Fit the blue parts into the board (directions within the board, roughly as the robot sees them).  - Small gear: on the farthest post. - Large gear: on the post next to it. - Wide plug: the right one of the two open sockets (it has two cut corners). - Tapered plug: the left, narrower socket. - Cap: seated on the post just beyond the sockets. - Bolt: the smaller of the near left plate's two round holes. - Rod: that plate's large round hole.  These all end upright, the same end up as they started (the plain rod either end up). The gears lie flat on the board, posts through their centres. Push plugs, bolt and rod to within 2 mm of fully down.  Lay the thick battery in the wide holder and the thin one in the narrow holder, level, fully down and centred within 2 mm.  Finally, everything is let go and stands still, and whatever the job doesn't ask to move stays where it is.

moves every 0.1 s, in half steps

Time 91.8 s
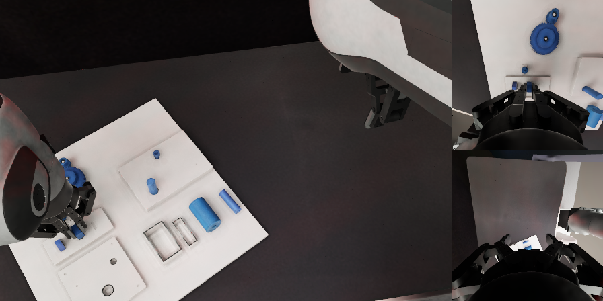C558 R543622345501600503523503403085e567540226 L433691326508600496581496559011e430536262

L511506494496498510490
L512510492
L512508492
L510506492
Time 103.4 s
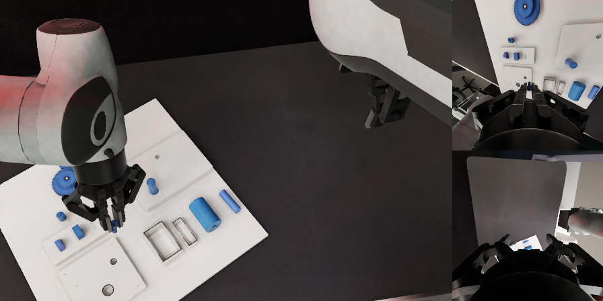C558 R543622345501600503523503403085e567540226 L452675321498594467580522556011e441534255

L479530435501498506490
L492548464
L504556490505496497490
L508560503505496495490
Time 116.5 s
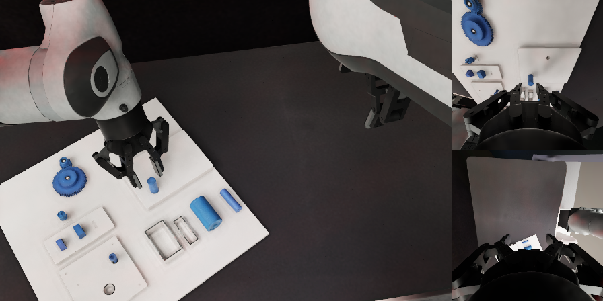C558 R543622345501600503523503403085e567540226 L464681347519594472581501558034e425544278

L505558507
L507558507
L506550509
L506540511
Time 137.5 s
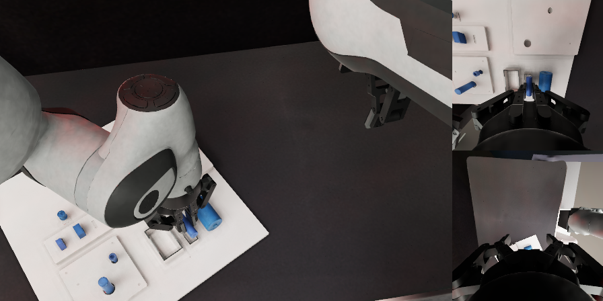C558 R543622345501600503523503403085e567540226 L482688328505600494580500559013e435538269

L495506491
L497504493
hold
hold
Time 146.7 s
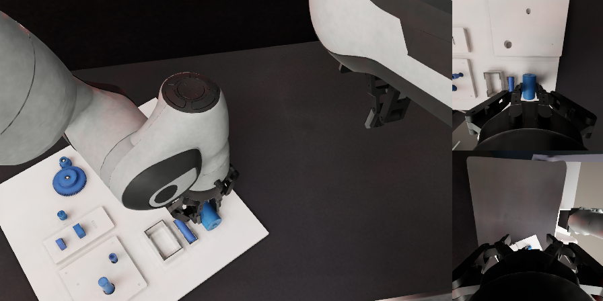C558 R543622345501600503523503403085e567540226 L490691335501600499581500559030e437543278

L498468500
L489450492
L480436484498500498490
L455446470497502495490
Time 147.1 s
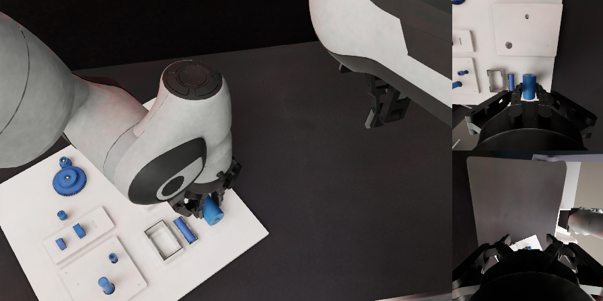C558 R543622345501600503523503403085e567540226 L491685335502600498580500560030e438540273

L429464453495502495490
L408484437492502497490
L395498429492502497490
L402504434494502497490
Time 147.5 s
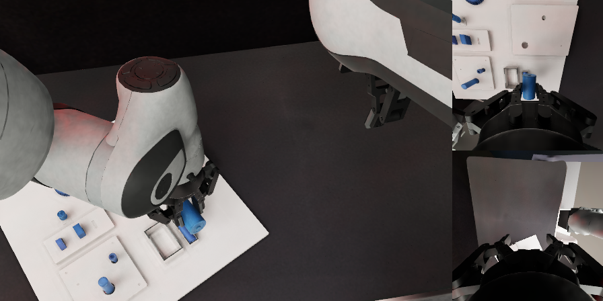C558 R543622345501600503523503403085e567540226 L481681328506600493580499560030e441536262

L413508442496504499490
L436516460
L456522472
L475520483
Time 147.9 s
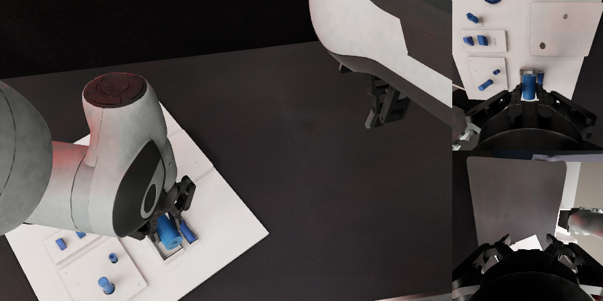C558 R543622345501600503523503403085e567540226 L473683323505599491580501560030e445534255

L485516491
L490512496
L492512499
L492512499
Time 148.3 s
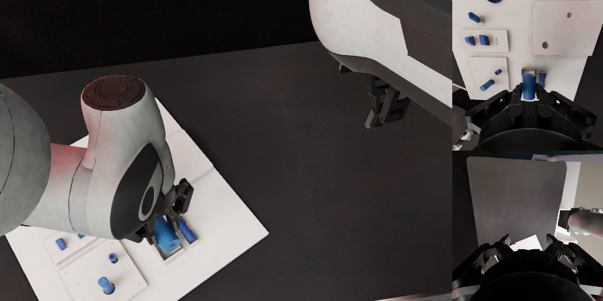C558 R543622345501600503523503403085e567540226 L472683322505599490580502559030e445534255

L492512499
L494510499
L498508498
L502506498
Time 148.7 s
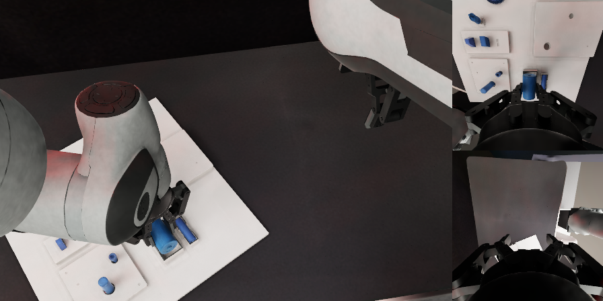C558 R543622345501600503523503403085e567540226 L471684322505600492581501559030e444534256

L504502501
hold
hold
hold
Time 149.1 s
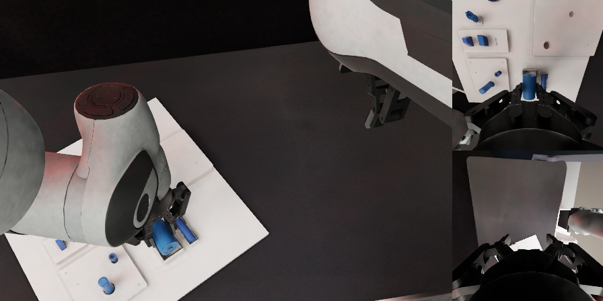C558 R543622345501600503523503403085e567540226 L472685322506599492581500559030e443534257

hold
L500502502
L499506504
L499508504
L500512502
L500512502
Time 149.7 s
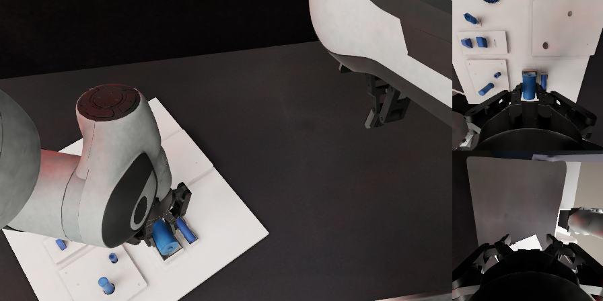C558 R543622345501600503523503403085e567540226 L471686322505600492582500557030e442535258

L500512502498494500490
L500510500498494500490
L502508500498494500490
L499506504
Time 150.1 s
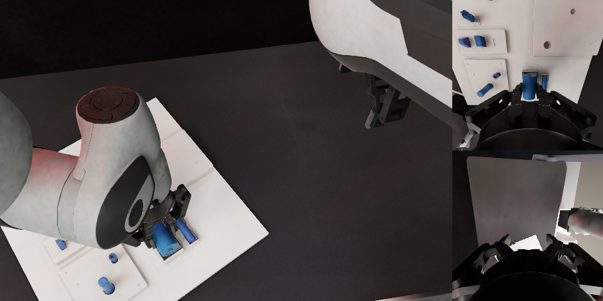C558 R543622345501600503523503403085e567540226 L471687322506599492582500557030e440535260

L499506508
L496506510
L498506512
L501506508504496503490
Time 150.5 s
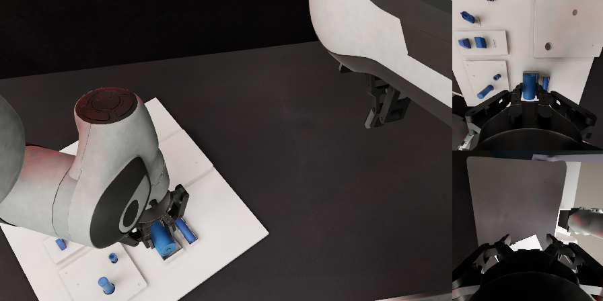C558 R543622345501600503523503403085e567540226 L470688322506599492582500558030e438536262

L503508507507496505490
L503508505511496508490
L502506502514494511490
L500506502511494508490
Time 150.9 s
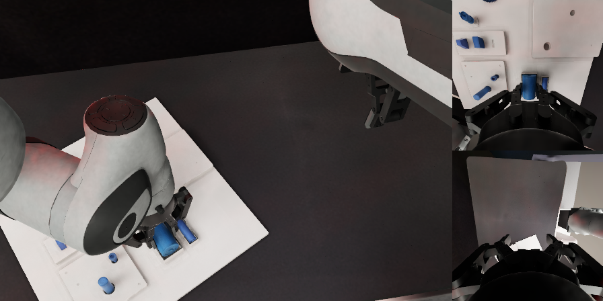C558 R543622345501600503523503403085e567540226 L471689322503600496582500558030e438536264

L498506502507494505490
L496506501504496503490
L496506501
L496504501
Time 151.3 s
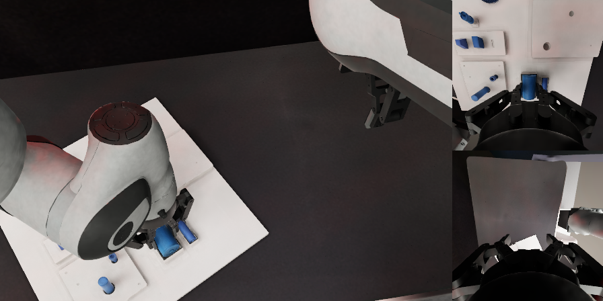C558 R543622345501600503523503403085e567540226 L471690322502600498582500558030e438536264

L496502501
L498502502
hold
hold
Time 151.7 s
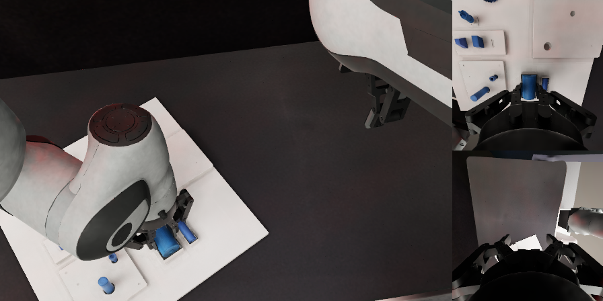C558 R543622345501600503523503403085e567540226 L471690322502600498581500558030e437537265

hold
hold
hold
L498498500500500502514
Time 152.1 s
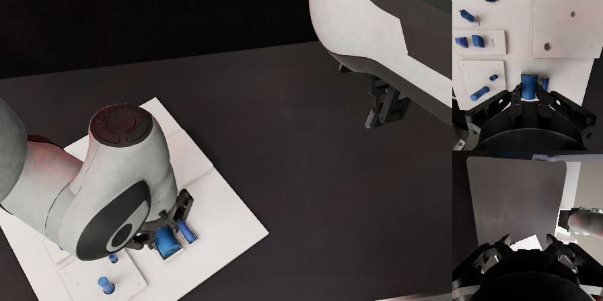C558 R543622345501600503523503403085e567540226 L471690323502600498581500559030e438537265

L498498500500500502514
L498498500500500502514
L498496500500500502507
L500482500
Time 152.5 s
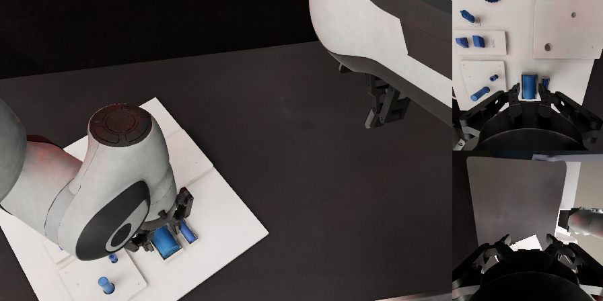C558 R543622345501600503523503403085e567540226 L471690323501600498581500559044e438537265

L500466500
L498436500
L486410498
L466386496503504509540e627484299
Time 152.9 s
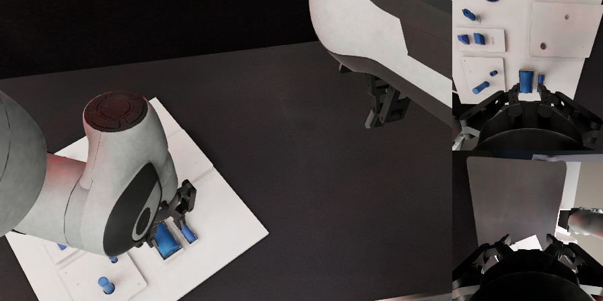C558 R543622345501600503523503403085e567540226 L473684323505600497579498561046e444535255

L454366494505506509540
L448358493506506509537
L447358491507504507528
L451372487507504505520
